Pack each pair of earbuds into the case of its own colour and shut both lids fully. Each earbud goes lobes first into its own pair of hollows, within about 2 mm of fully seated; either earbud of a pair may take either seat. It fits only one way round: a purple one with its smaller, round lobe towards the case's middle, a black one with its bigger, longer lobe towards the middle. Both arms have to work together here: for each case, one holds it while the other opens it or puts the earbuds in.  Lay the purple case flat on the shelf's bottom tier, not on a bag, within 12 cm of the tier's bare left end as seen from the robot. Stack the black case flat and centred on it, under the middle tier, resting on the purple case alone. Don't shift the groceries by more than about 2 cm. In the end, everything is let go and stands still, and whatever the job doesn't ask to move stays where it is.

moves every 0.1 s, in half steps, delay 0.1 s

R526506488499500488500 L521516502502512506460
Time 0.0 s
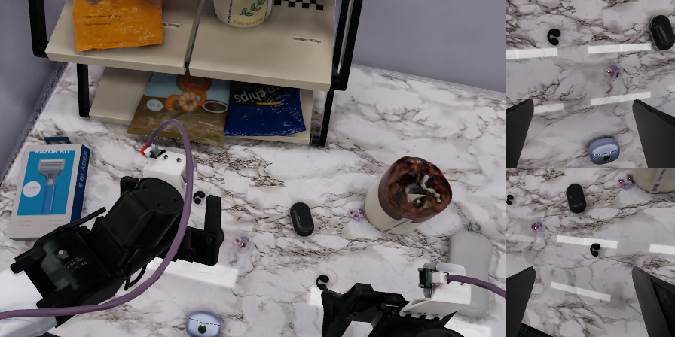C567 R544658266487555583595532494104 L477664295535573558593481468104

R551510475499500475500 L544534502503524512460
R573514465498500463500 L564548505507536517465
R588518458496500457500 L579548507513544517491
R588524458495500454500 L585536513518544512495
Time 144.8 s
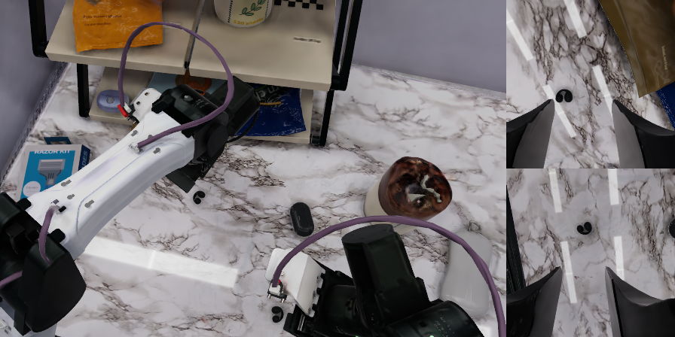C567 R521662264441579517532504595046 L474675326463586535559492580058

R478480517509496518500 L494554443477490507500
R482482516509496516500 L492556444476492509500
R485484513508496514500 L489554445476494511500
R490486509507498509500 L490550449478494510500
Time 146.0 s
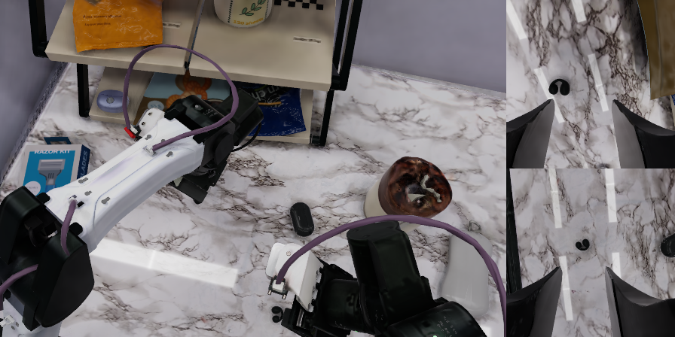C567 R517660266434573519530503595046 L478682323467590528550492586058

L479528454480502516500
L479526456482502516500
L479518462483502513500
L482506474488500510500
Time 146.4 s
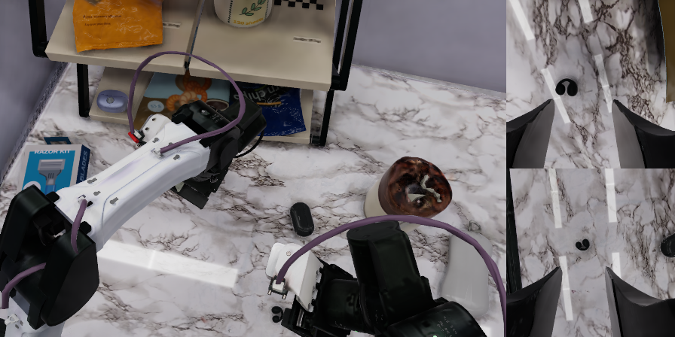C567 R517660266434573519530503595046 L477686320464590524551497586058

L488496487495500505500
L493494496
L498496501
L501496502
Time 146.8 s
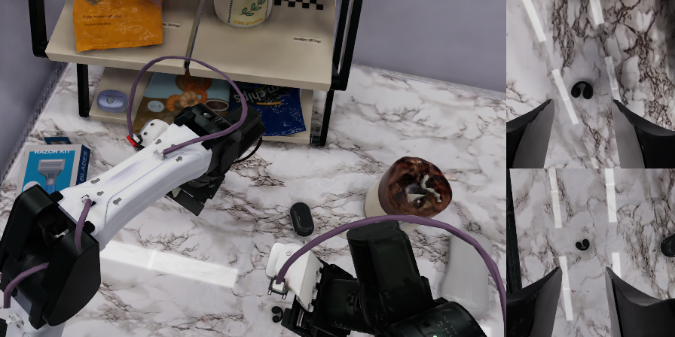C567 R517660266434573519530503595046 L475686317460590520551503586058

L501496504
L501496504
L501496504
L501496504
L501496504
L501496504
L501496504
L501496504
L501496504
L501496504
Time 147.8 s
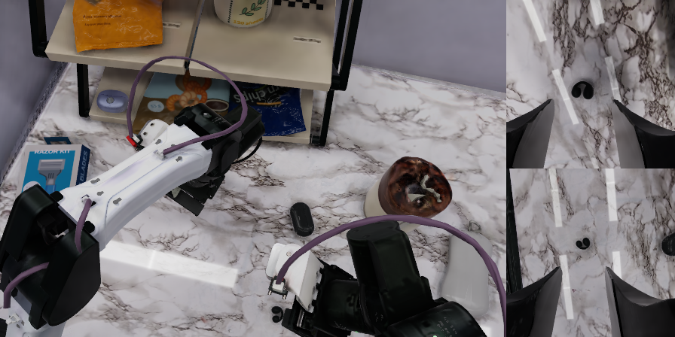C567 R518660266434573518530503595046 L475686317460590520551503586058

L501496504
L501498504
L496498501
L493498498
L490500494501498498500
L488496495
L492496500505498495500
L495498504505498495500
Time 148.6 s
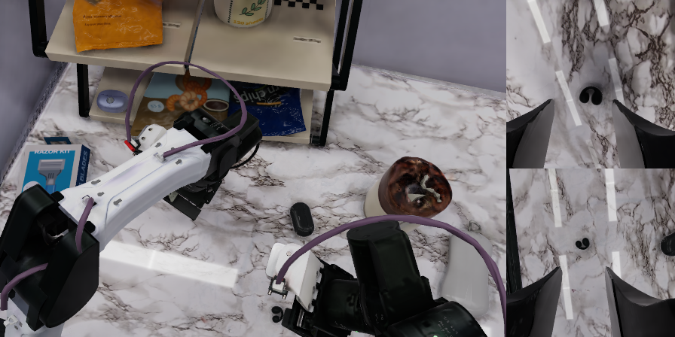C567 R518660266434573519530503595046 L473688315459589519551505586058

L500500506505498495500
L500504508
L500508506
L500506506
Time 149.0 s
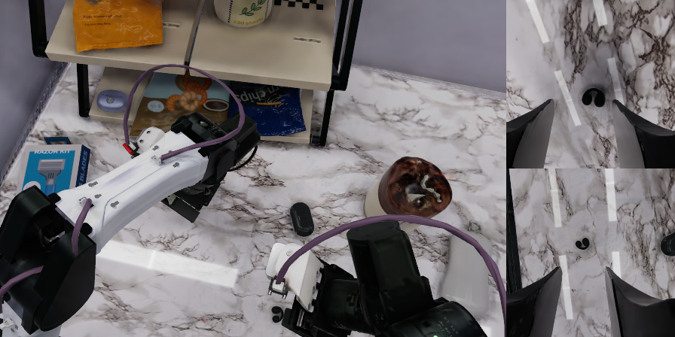C567 R518660266434573519530503595046 L473689314459589519551504586058

L500506506
L502506508
L503508510
L500510508
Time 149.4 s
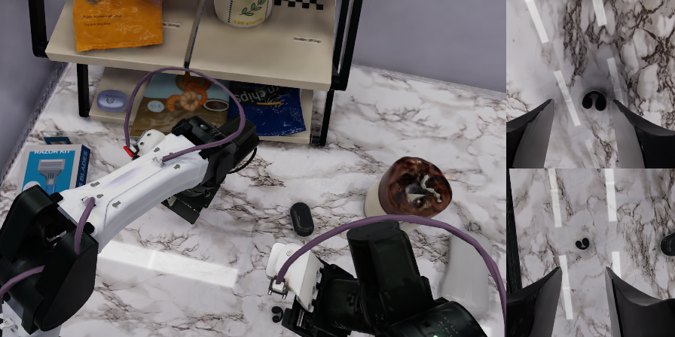C567 R518660266434573519530503595046 L473691314460589520551504586058

L500512508
L500514508
L500512508
L500512508
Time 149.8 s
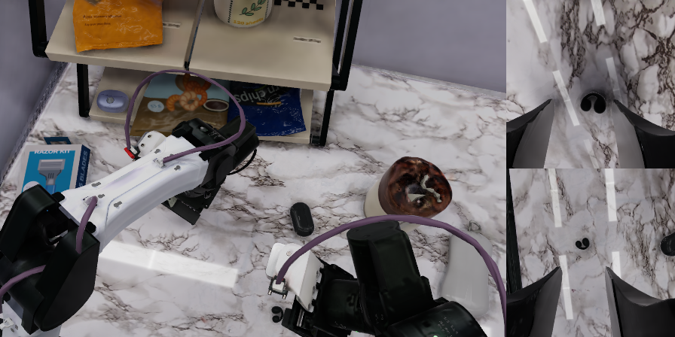C567 R518660266434573519530503595046 L473692315460589520551503586058

L500514506
L499516504
L497518505
L497520505
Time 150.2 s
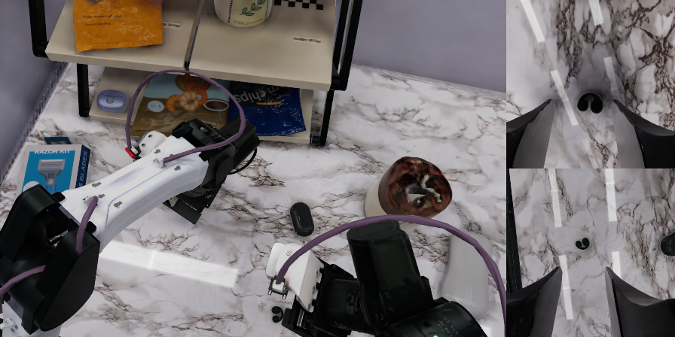C567 R518660266434573519530503595046 L473692315461590521551502586058

L497518505
L497516505
L497516503
L496516501
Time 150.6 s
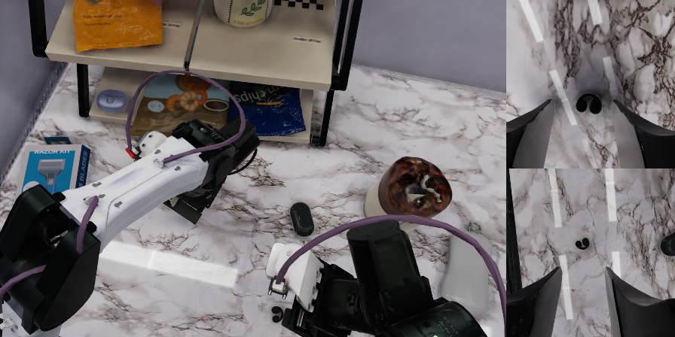C567 R518660266434573519530503595046 L473693315461590522551501586058

L496516501
L496516501
L498516501
L498514499
L500500500500500500500
hold
L500498500
L500496500
L500494500
L502492499
L502490499
L502490499
L502488499
L502486499
L502486499
L500486500500500500495
L500486500500500500495
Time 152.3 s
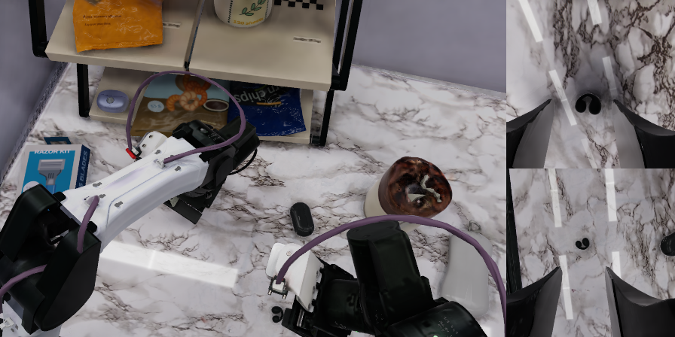C567 R518660266434573519530503595046 L474693315462590522551501586057

L500486500500500500490
L502486499500500500490
L502486499500500500490
L502488501502500499490
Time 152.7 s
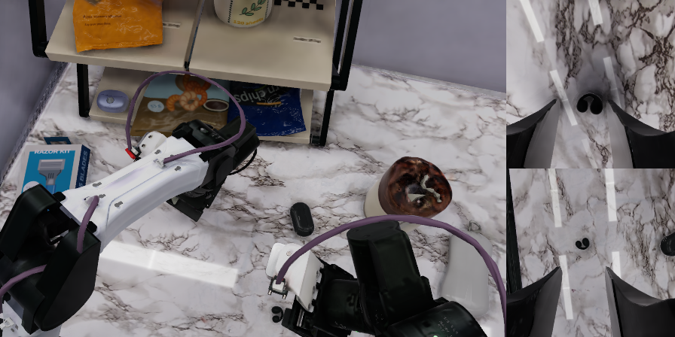C567 R518660266434573519530503595046 L473693315461590521551501586046

L501492502500500500490
L500494500500500500490
L501494502502500499490
L502498501502500499490
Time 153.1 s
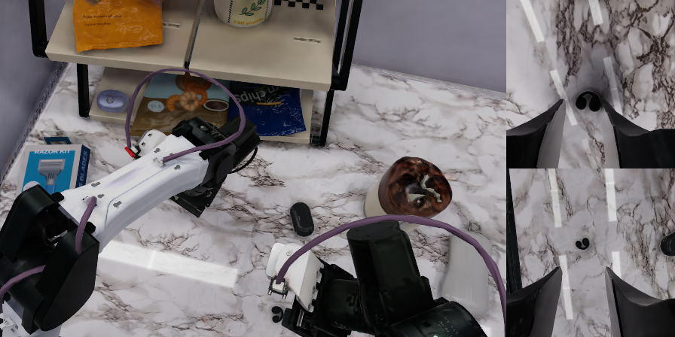C567 R518660266434573519530503595046 L473692315461590521551502586032

L500498500502500499490
L501498502502500499490
L499498502500500500490
L499498502500500500495
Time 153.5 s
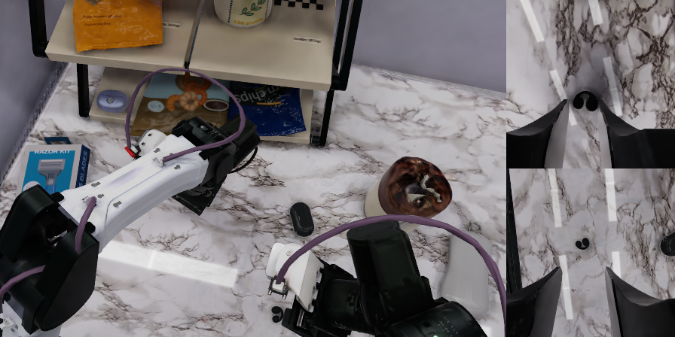C567 R518660266434573519530503595046 L473691315461590521550501586026

L500498500500500500495
L502498499500500500495
L500498500500500500505
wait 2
L500482500
L500464500
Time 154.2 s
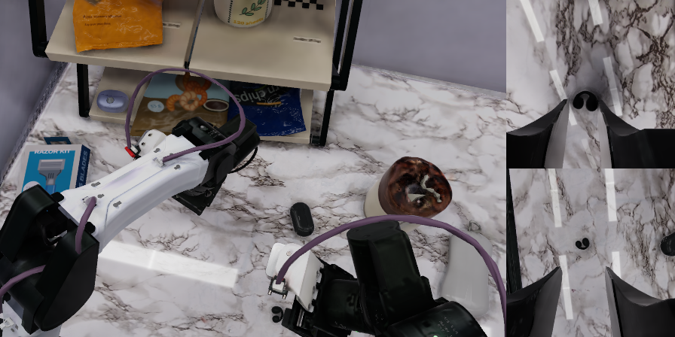C567 R518660266434573519530503595046 L473691315461590521550502586026

L504446499502512499500
L505434495502522499500
L507438488500536500500
L511442487500550500500
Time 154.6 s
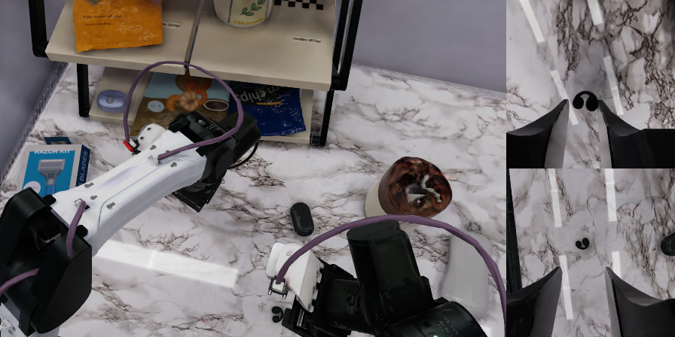C567 R518660266434573519530503595046 L474686316462590523553501585026

L517454485500558500500
L518468484500562500500
L518482484501564502500
L521488488500566500500
